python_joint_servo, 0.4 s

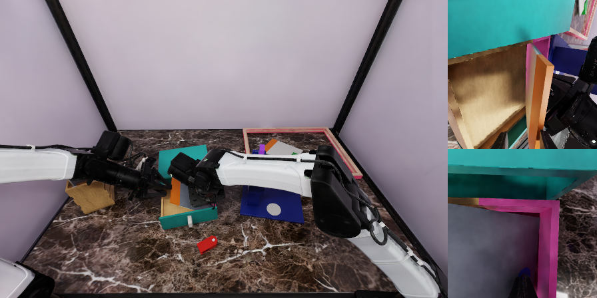R joints 67 144 124 -55 20 47, 297 63 41, 42 8 -90, 23 -97 3, 0. L joints -19 87 46 -18 43 -43, 276 183 110, 12 -77 -62, 15 -61 78, 28. Camera -89 1 581, 76 1 -65, 0 -100 -1
right.servo_j([1.178, 2.507, 2.169, -0.959, 0.353, 0.812])
right.gripper.move(0.000)
left.servo_j([-0.329, 1.516, 0.804, -0.320, 0.758, -0.755])
left.gripper.move(0.028)

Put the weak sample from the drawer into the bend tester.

right.servo_j([1.177, 2.500, 2.159, -0.939, 0.338, 0.810])
left.servo_j([-0.383, 1.580, 0.831, -0.243, 0.725, -0.791])
